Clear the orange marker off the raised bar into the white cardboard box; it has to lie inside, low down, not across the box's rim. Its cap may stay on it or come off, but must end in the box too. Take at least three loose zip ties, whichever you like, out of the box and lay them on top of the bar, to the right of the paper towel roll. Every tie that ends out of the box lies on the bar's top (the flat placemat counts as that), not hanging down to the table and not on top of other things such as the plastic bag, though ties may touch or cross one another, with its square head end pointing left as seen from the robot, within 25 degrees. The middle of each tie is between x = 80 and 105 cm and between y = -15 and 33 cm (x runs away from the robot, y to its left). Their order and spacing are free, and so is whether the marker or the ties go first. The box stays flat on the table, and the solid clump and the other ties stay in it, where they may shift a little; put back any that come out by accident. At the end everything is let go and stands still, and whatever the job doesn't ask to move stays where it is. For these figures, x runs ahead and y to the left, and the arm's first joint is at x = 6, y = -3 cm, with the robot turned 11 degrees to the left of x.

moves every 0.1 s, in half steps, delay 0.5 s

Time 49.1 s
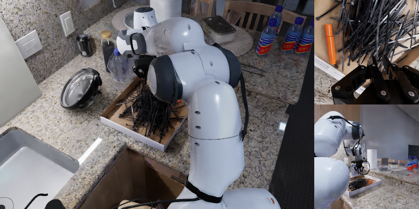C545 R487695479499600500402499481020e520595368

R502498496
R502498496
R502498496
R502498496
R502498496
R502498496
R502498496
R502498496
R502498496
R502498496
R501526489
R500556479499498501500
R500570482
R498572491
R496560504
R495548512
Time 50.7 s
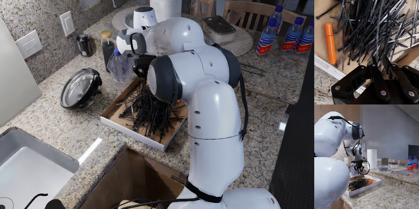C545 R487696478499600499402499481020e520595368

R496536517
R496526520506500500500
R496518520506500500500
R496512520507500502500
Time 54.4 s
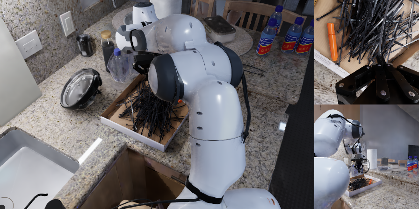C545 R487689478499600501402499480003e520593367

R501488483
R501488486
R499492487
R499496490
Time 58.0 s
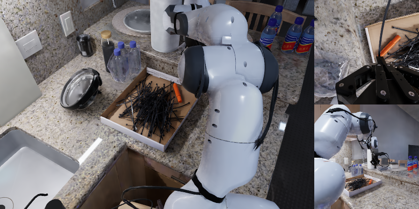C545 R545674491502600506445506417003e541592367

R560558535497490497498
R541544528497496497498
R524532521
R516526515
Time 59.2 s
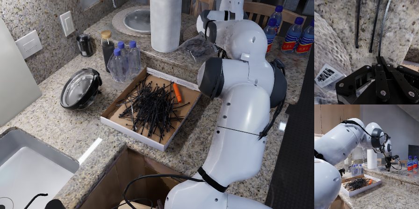C545 R572686500502600508470508405004e551607375

R510508505
R507504505
R505498503
R501496501
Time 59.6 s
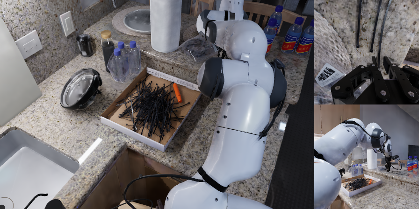C545 R572686501503600508471508405020e551608376

R500494500
R497496500
hold
hold
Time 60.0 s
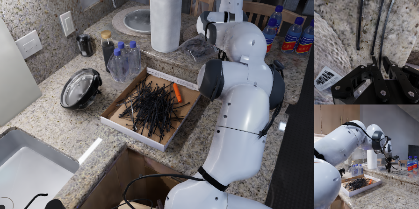C545 R574688501504600507471507405020e552610377

hold
hold
hold
hold
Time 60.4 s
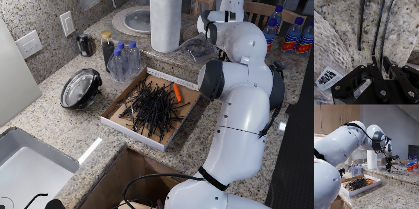C545 R574687502504600507471507405020e552611377

hold
R499486499
R500470497
R503430489500500500507
R508392479500500500507
R514374458500500500540
R520372442500498500538
R521394433499498501540
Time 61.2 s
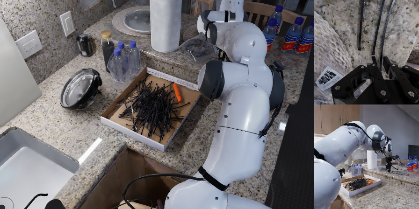C545 R574686502503600507470507405020e552610376

R518420427497496503540
R509450435497496503540
R502470445498494504535
R495486459498494504524
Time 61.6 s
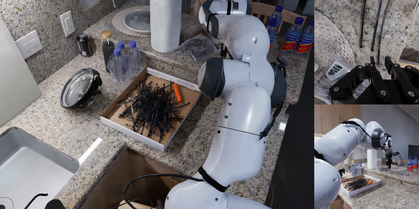C545 R576671500505600507469509405035e552605374

R492494470500494506515
R491498481500494506505
R492498485502494506500
R492498488502494506500
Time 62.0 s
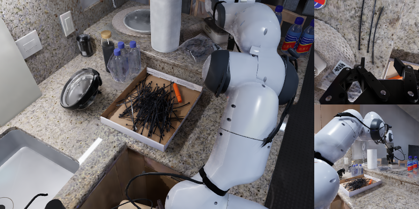C545 R580661492506600507468508406079e552597368

R494496490502494506500
R495496491501494504500
R496498493
R497502497
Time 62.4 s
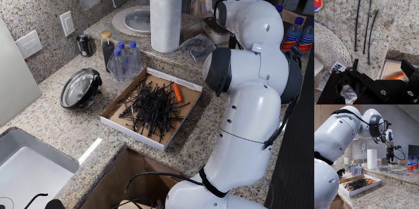C545 R580661491506600505468507406089e552594367

R497504500
R499506501
hold
hold
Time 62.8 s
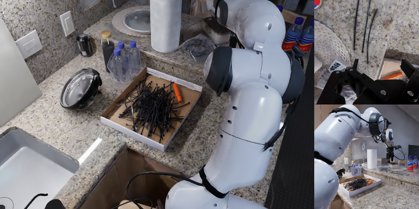C545 R579659489504600506470507405089e553593365

hold
hold
hold
hold
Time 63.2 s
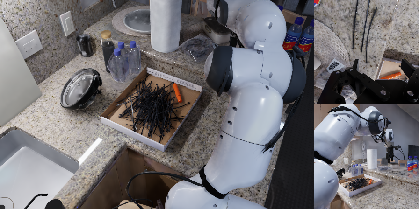C545 R578660489504600506471507405089e553592365

hold
hold
hold
hold
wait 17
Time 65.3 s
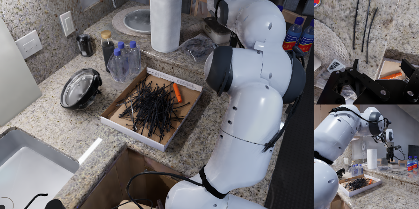C545 R579660489503600506471507405089e553593365

done
